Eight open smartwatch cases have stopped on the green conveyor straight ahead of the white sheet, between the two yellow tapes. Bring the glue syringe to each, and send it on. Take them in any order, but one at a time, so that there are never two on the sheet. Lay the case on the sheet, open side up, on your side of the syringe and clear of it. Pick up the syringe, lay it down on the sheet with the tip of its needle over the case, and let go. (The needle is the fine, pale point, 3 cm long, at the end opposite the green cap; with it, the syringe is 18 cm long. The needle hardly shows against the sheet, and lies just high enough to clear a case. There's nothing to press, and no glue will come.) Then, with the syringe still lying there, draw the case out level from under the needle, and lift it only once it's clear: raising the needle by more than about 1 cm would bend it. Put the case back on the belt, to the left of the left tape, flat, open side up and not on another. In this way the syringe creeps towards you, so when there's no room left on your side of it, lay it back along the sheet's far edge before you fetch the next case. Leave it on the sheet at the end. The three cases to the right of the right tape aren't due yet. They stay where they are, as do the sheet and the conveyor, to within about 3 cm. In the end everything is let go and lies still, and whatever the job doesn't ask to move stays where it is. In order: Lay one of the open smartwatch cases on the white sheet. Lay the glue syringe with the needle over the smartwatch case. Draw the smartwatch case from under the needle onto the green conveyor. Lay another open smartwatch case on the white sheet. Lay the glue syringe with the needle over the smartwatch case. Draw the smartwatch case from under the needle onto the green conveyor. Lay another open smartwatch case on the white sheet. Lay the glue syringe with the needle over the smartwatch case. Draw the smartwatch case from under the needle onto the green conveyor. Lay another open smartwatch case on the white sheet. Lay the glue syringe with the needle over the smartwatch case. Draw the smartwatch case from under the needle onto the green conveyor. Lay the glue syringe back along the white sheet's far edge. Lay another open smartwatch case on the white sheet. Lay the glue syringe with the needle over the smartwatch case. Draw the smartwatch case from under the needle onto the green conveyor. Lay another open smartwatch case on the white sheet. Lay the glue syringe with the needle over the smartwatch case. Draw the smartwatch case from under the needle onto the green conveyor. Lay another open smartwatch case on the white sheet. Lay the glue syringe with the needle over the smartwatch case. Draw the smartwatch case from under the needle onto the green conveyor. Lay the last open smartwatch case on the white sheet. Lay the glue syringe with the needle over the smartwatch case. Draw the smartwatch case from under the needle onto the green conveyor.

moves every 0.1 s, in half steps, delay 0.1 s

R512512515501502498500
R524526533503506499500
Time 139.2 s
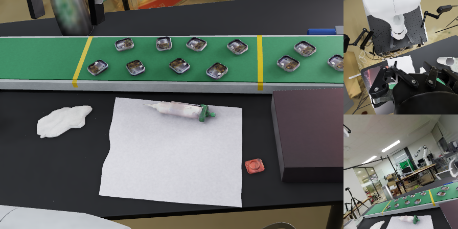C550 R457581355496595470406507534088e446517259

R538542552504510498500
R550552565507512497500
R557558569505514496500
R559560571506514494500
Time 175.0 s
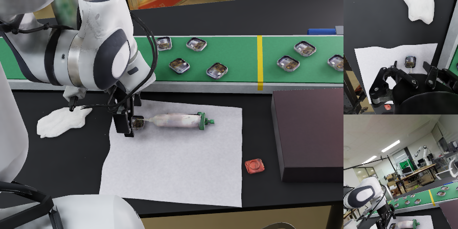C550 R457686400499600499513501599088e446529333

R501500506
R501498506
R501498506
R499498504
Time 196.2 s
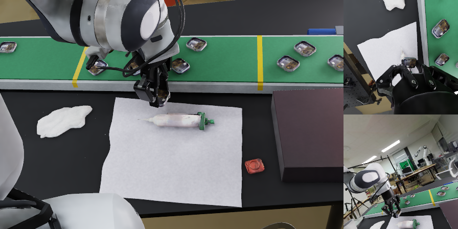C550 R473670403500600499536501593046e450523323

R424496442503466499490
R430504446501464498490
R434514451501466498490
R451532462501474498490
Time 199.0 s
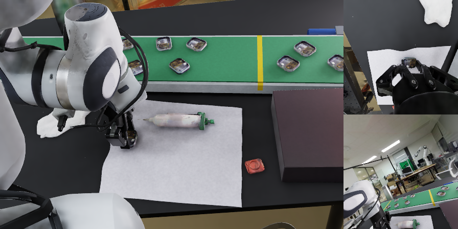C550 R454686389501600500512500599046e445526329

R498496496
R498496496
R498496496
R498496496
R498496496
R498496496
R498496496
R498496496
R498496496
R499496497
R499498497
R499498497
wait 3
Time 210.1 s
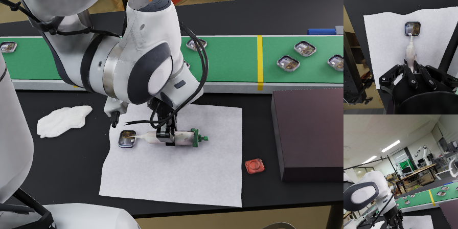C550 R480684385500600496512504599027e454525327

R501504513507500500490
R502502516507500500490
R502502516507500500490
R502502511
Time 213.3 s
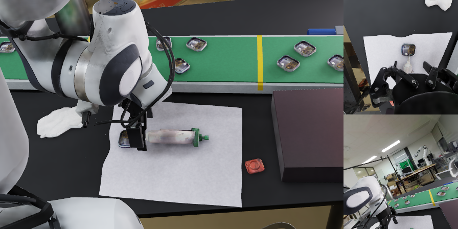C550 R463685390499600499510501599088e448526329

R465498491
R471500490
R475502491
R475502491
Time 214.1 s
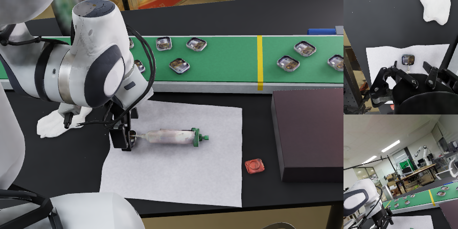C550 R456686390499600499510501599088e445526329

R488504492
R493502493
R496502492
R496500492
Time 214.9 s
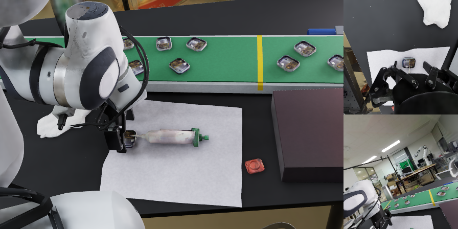C550 R454686390500600499512501599088e444526329

R507498497
R506498499
R504498501
hold
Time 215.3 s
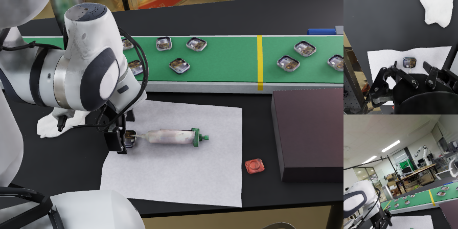C550 R454686389501600499512501599088e444526329

hold
hold
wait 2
R497498501501500503460
R499498502501500503460
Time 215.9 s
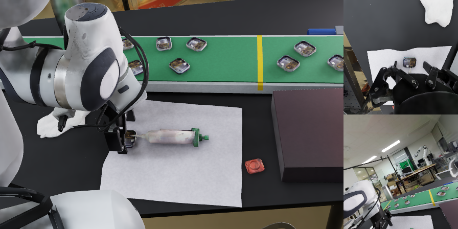C550 R454686389501600499512501599087e444526329

R499498502501500503460
R499498502501500503460
R497498501501500503460
R497498501502500501460
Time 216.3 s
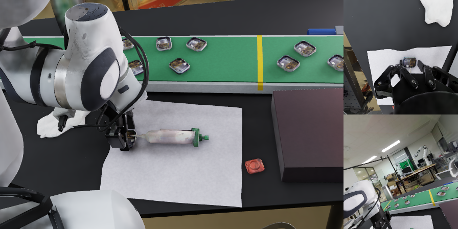C550 R454686389501600499512501599054e444526329

R497498501500500500460
R499498502500498500460
R498498499500498500460
R498498499500500500460
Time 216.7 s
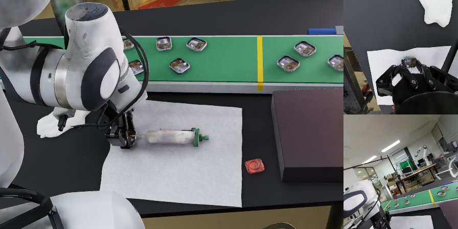C550 R454686389500600499512501599046e444526329

hold
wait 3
R484498499
R470496502
R449494504
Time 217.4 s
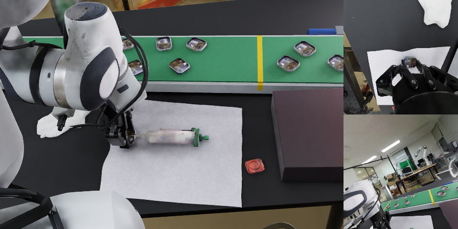C550 R453686389500600500512500599046e444526328

R435492507
R426490510
R425486512
R432470519
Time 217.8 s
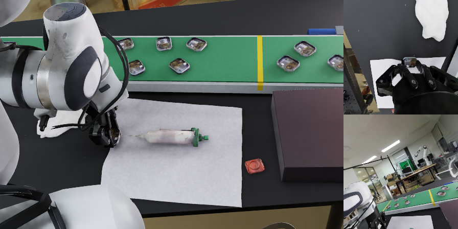C550 R444685390500600501510499599046e440526327

R440452525
R443442534
R443436541
R442444548
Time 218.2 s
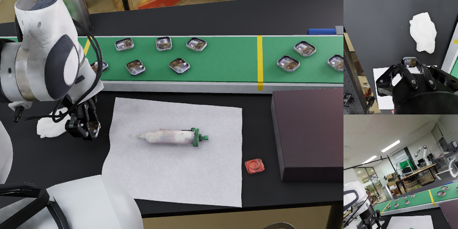C550 R433679393499600501511499599046e437524323

R440456554495504497490
R439468558495504497490
R439476563496504495490
R439482565494502494490
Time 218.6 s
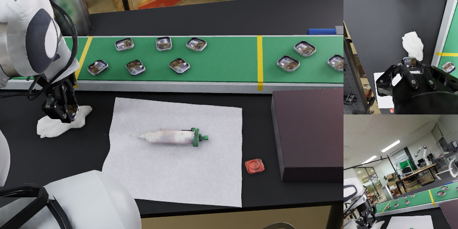C550 R422671400497600501511499599046e436523320

R438490567496502492490
R436496570496504492490
R435502572496504492490
R432506573494504491490
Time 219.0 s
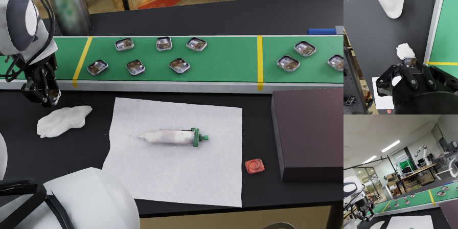C550 R410666409496600502511499599046e432524322

R431508574494504491490
R432510577494504491490
R432512577496504492490
R432516577497504491490
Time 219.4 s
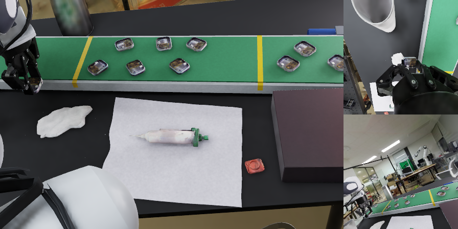C550 R399664416496600501511500599046e428528325

R432518577497504491490
R432520577497504491490
R432522577497504491490
R430524579495504489490
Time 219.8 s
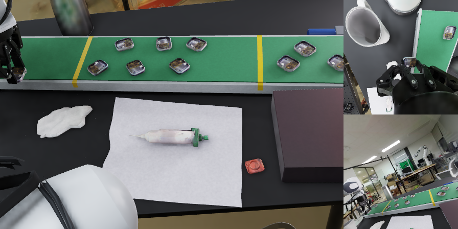C550 R388663425496600501510499599046e423533330

R430526579495504489490
R430526579497504491490
R432528580497504491490
R454528561498504489490
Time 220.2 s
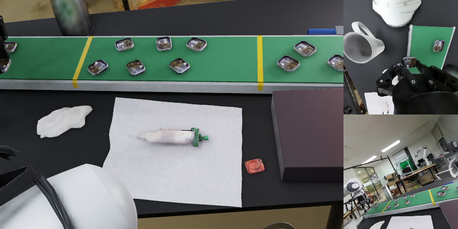C550 R376663434495600500510500599046e418540336

R461534558498504489490
R467538553498504489490
R468538548498506489490
R478536540497506491490
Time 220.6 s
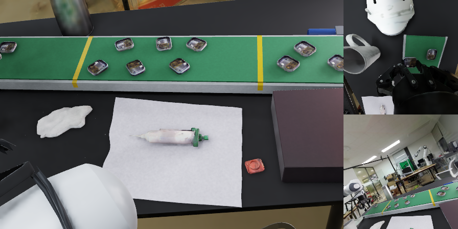C550 R369664440496600500510500600046e415547340

R486542532498506492490
R496546524498504492490
R501548520498504492490
R503546517498504492490
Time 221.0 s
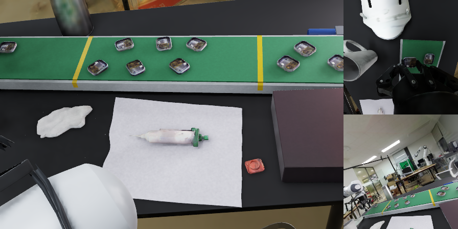C550 R365667443496600500510500599046e413553343

R503544517498506492490
R503538514498506492490
R504538512498506492490
R507538512498504492490
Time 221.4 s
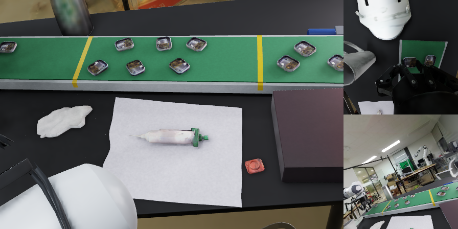C550 R365670444497600500510500599046e412555344

R508536510498504492490
R509532508498504492490
R509528508500504493490
R509524508500504493490
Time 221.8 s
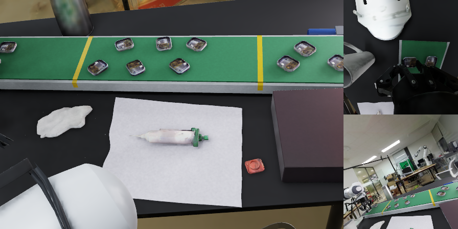C550 R365671444497600500510501599046e411557345

R508524510500504493490
R508524510499504494490
R507522507499504494490
R506516506
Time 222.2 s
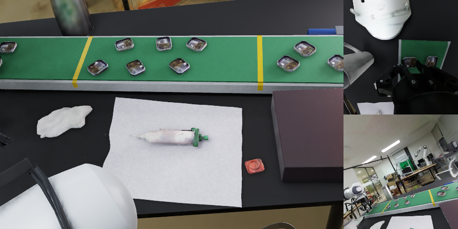C550 R365673445499600500511500599046e411558345

R505508503
hold
R500494500
R499494497
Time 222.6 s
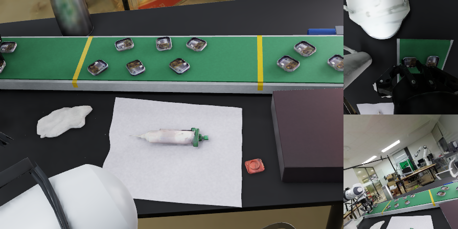C550 R366675446500600500512500599046e411560346

R499496497
R501498496
R501500496
R502500497
R502500497
R502500497
R502500497
R502500497
R502500497
R502500497
R502500497
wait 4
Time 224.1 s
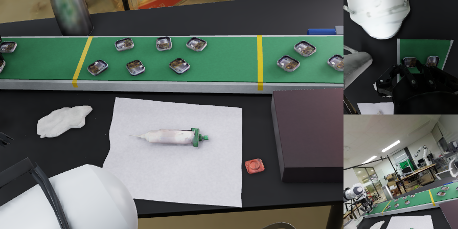C550 R366675446500600499512501599046e411560346

hold
R500496500500500500515
R500496500500500500515
R500496500500500500515
R501498498500500500510
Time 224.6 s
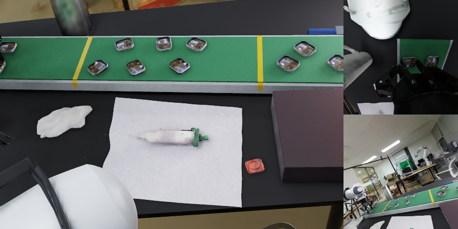C550 R366675446500600499512501599055e411560346

hold
hold
hold
hold
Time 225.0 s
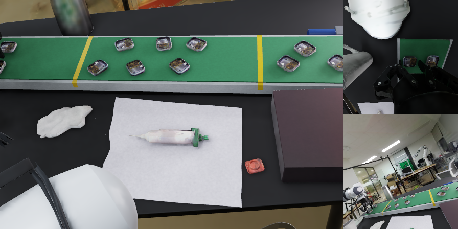C550 R366674445500600499512501599061e411559346

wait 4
R499484502
R499468502
R516450501
R534438499
R563452499498506499500
R586470497498508499500
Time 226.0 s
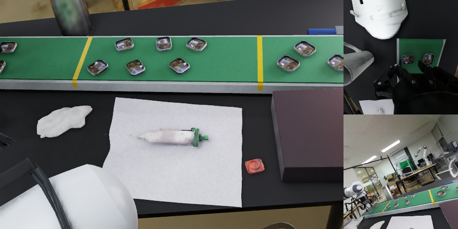C550 R367668446499600500513500599061e413556345

R600488497498510499500
R603498497498510499500
R598500501500508500505
R593500505502508501505
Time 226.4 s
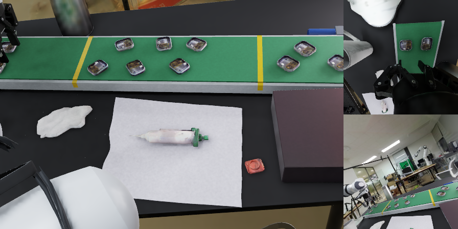C550 R381665446501600498519502598062e417551344

R590500505503508502505
R589500507502508504500
R589498507504508505500
R588498509504508505500
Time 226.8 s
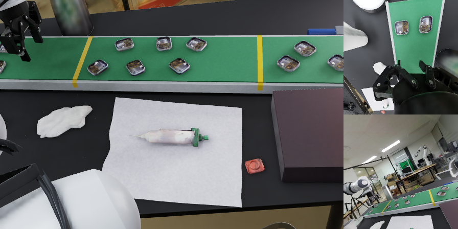C550 R396666446502600497524502597067e422547344

R587498510504510505500
R585498509504510505500
R584498511504510505505
R586498512506510506505
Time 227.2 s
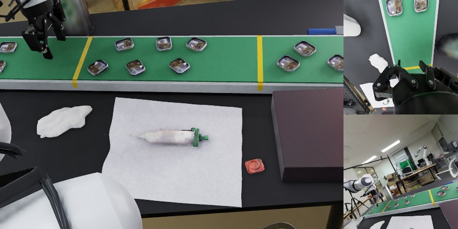C550 R410666447502600497529502596068e427545344

R586498512506510506505
R588498513506510506500
R588498513504508505500
R587496515504508505500
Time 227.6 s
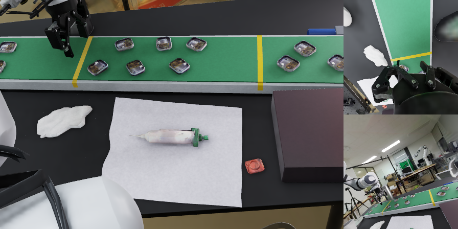C550 R424666447502600497535502594073e431543344

R585496516506510506500
R585498516507510504500
R585498516507510504505
R587498517505510503505
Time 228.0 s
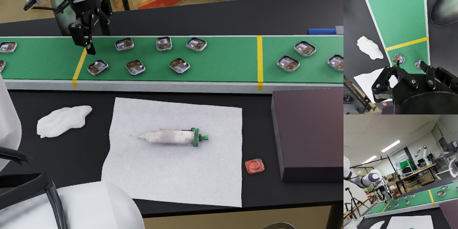C550 R438666448502600497540502592074e436542345

R587498517505508503505
R588498520505508503500
R588500520505508503500
R588500520505510503500
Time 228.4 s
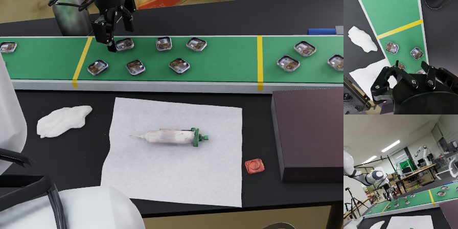C550 R452665448502600497544502590079e440542345

R588502520505510503500
R589502521504510505500
R590504524504508505505
R590506527505508503505
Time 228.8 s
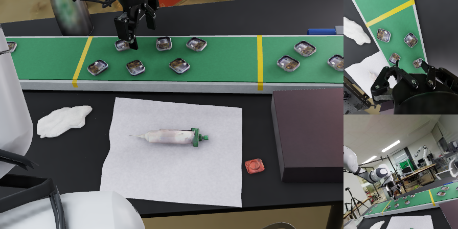C550 R466665448501600498550502587079e445542346

R591506530503508502505
R591508532503510502500
R592510535503510502500
R590510534502510504500
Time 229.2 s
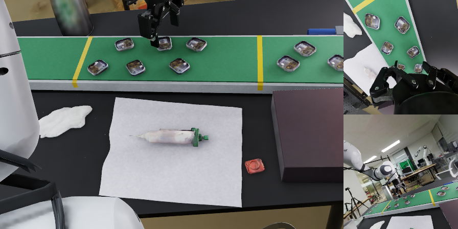C550 R480664448501600499555501584085e449542347

R565510532501506503500
R554520531501504503500
R542528531
R538534530501502503500
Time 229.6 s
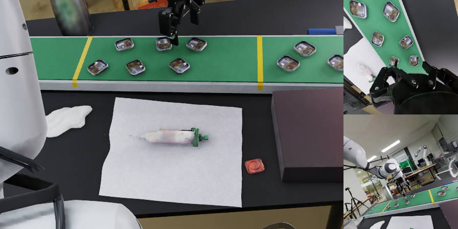C550 R491665448501600499558500581085e453545349

R533532529
R526532529
R516532530
R509530530
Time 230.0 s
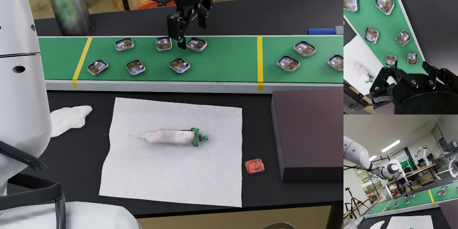C550 R495669448501600498560501580085e455548351

R507530529
R507528529
R509528530
R509528530
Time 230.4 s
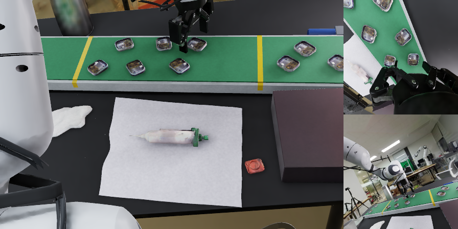C550 R495672448500600497560502580085e455549352

R508524532
R507518533506498502500
R507514533506498502500
R507510533506498502500
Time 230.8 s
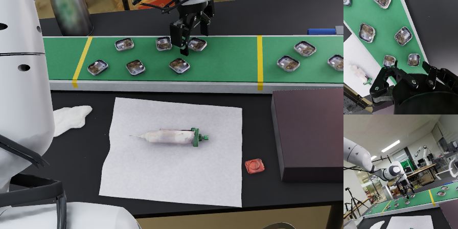C550 R496674448500600497560503580085e455551353

R505510532506498502500
R505510532506498502500
R505512528
R506510521
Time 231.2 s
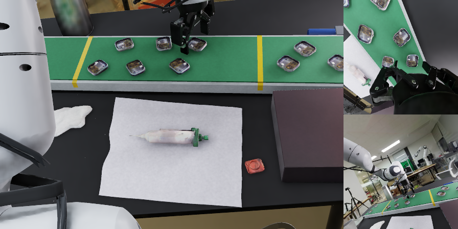C550 R496674450500600498559502580085e456552353

R503506514
R500502507
R498498503
R497496498
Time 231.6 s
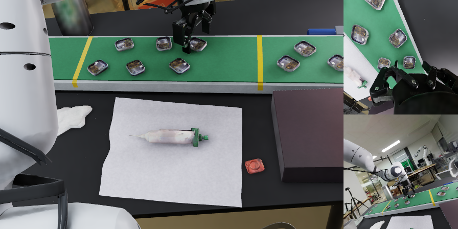C550 R497675453500600499559501581085e456554355

R498496496
R499496494
R499496494
R499496494
R499496494
R499496494
R499496494
R499496494
R497496493
R497498493
R497498493
R498500496
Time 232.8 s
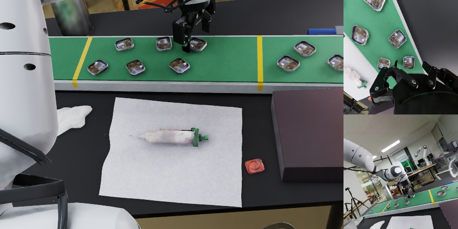C550 R497675453500600500559501581085e456554355

hold
hold
hold
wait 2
R500500500500500500460
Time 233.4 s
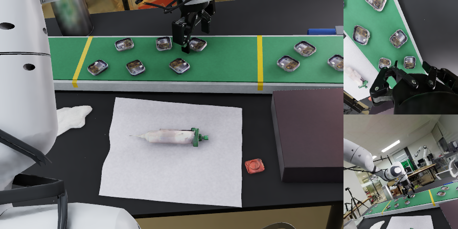C550 R496675452499600499559501581085e456554354

R500500500500500500460
R500500500500500500460
R500500500500500500460
R500500500500500500460
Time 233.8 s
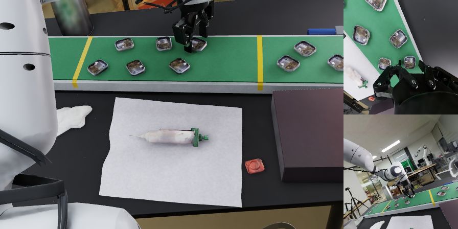C550 R496675452499600499559501581055e456554354

R500500500500500500460
R500500500500500500460
R500500500500500500461
R500500500500500500461
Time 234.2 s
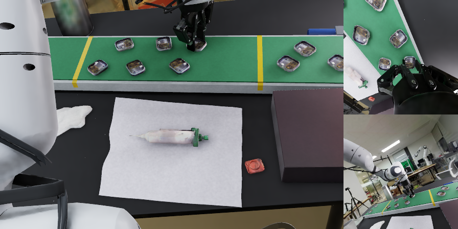C550 R496675452499600499559501581039e456553354

R500500500500500500461
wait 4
R500476500
R499454497
R488442478500496500490
R475438454498492499490
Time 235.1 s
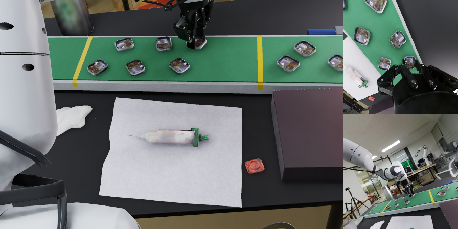C550 R496672453499600501559500581039e456552353

R462456427496488499490
R455474409495484497490
R456490401496484495490
R458500397498482496490
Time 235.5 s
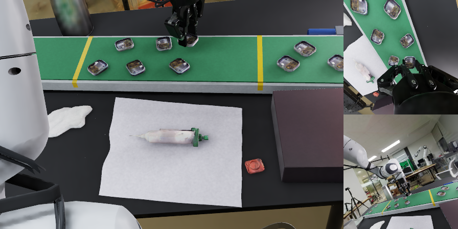C550 R490667446498600500555501584039e454544348

R458500397498482496490
R460498398499482494490
R460494401501482496490
R458494404501482496490
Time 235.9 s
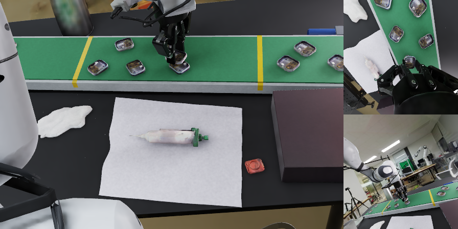C550 R483668433498600499548502588039e451536341

R460492406501482496490
R460492408501482496490
R459492410502484497490
R459492410501484498490
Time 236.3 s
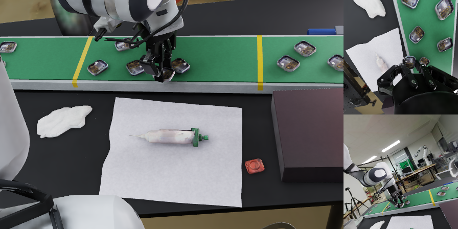C550 R476669419499600499540502592039e449529333

R460492413501484498490
R461492414501482498490
R460492416502482497490
R459492417504482498490
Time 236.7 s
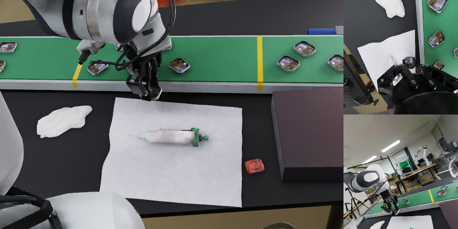C550 R468670406499600498532502595039e448524325

R458492419504484498490
R458492419503484499490
R460492420503482499490
R459492422503482499490
